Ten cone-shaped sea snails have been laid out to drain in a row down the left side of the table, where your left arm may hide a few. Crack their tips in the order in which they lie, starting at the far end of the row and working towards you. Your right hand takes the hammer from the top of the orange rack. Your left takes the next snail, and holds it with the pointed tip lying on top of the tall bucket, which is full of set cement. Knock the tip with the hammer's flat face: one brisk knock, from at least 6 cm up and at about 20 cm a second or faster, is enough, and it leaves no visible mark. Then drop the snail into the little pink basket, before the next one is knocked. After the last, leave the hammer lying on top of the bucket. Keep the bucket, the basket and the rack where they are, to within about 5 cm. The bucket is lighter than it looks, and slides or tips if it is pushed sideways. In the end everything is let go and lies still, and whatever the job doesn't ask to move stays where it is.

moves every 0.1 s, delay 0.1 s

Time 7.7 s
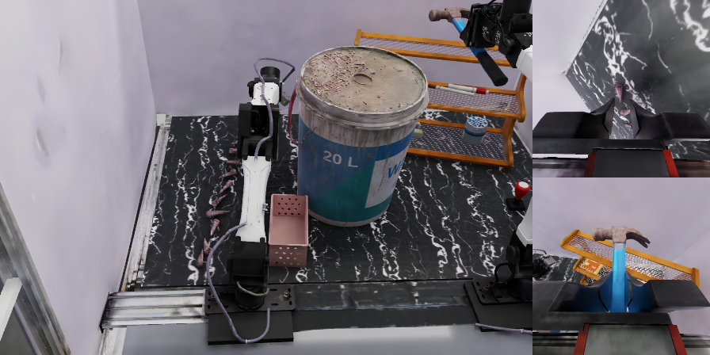C540 R630651574481517597598501519025 L488741587478582553574549454032

R500508503
R500508501
R501506500
R501504499
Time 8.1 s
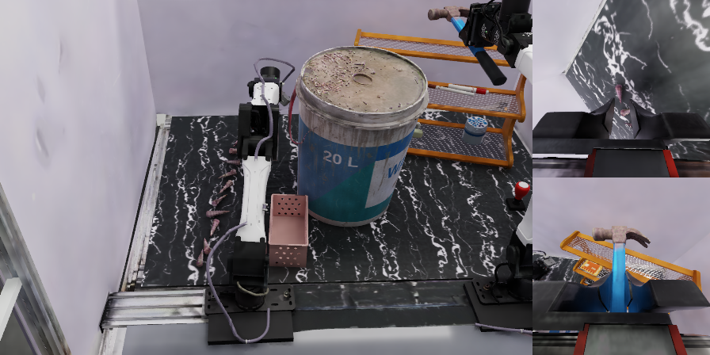C540 R629652575481517597598501519025 L488741587478582552574549454032

R501504499
R500504499
R500503499
R500503499
R499500495500500497490 L498505504500501502500
R498496492501499495490 L495510508500502504500
R489487476508496486490 L492516510500502504500
R480477459514493478490 L490519512500502504500
R470468441520490471490 L489515512501501503500
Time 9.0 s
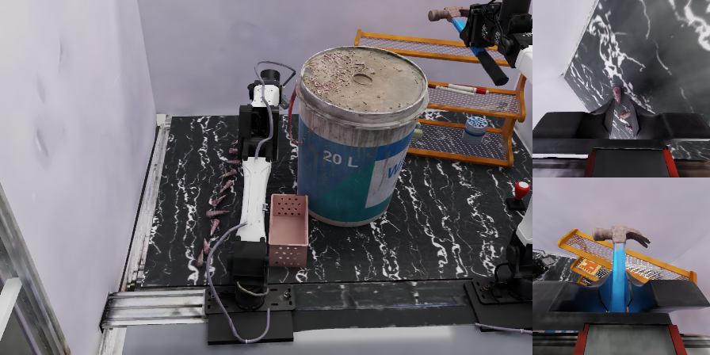C540 R630653574481517597598495521025 L488745587478583551572550451032

R461453430527488467490 L487509513503500503500
R458443429533487466490 L488509509502499502500
R462446431535488466490 L489509506
R465456435535489467490 L490509504501498501495
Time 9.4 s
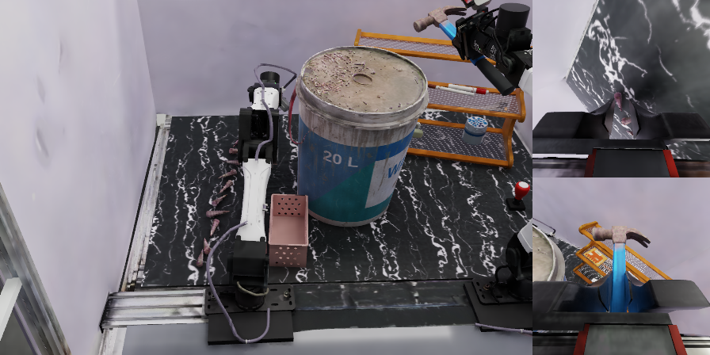C540 R616644554468506594587463532025 L487746590477582553569552450032

R467469439533491467490 L490510503501498500495
R466478441533491467490 L491509503501498500491
R464481442533491468490 L491509502500498500494
R463481441534491470490 L493507501500498500492
